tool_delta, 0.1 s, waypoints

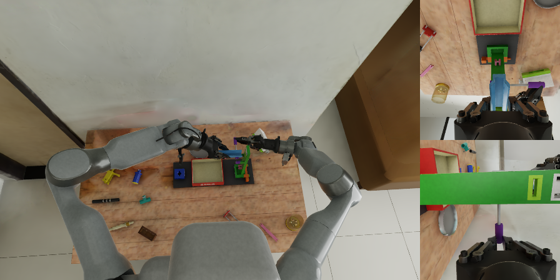R 125 1096 545, -97 8 21, -9 -100 0, 13. L 80 1033 447, 66 75 3, -6 1 100, 30. Camera 1272, 0 90 44, 100 0 0

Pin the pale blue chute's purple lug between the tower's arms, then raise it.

R500500500500500500487 L502500505500500501470
